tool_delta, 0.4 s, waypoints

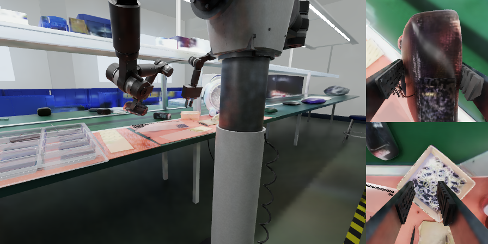R 37 140 1196, -22 94 27, 78 0 63, 32. L -287 129 1037, -52 85 10, 19 -1 98, 68. Camera 237, 0 21 98, 100 0 0

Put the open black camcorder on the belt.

R500500500500500500501 L509519533501487508460
